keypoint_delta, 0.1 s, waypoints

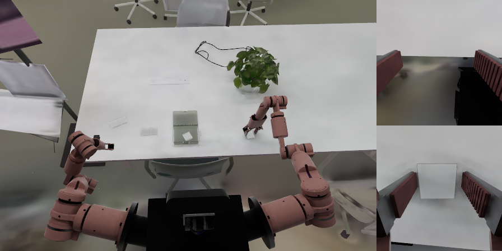R 397 1223 645, 0 100 0, 98 0 21, 56. L -442 1095 477, -3 96 26, 100 2 7, 81. Camera 1236, 1 87 50, 100 -1 0

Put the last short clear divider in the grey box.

R502503499492499502501501502 L500500500
